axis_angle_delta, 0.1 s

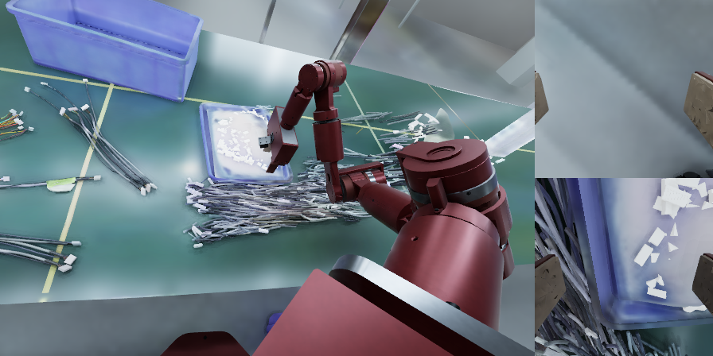R 435 -558 101, 0 0 -100, 73 -68 0, 74. L 517 408 -151, 52 0 -85, -1 -100 -1, 74. Base. Head -52 62. Camera 249 -56 653, 20 -61 -77, -72 -62 31

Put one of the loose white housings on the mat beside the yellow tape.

right position: 0.0 0.0 0.0; rotation: -0.39 0.82 -0.42 0.1; gripper: 7.3
left position: 0.0 0.0 0.0
base: 0.8 -0.5 0.9
head: 0.1 -0.1
